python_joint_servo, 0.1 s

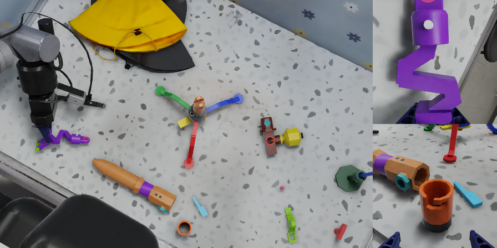R joints 0 -58 98 -97 112 67 45, 106 -148 49, 78 56 -27, 59 -81 0, 64. L joints -48 63 -70 -65 112 87 142, 192 318 47, -58 -36 -73, -59 -44 68, 28. Camera 191 -101 1317, 16 9 -98, 48 -87 0
right.servo_j([-0.003, -1.019, 1.708, -1.699, 1.949, 1.176, 0.777])
right.gripper.move(0.064)
left.servo_j([-0.831, 1.101, -1.221, -1.128, 1.960, 1.524, 2.480])
left.gripper.move(0.028)

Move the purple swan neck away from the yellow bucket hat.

left.servo_j([-0.825, 1.078, -1.223, -1.084, 1.959, 1.530, 2.509])
left.gripper.move(0.000)
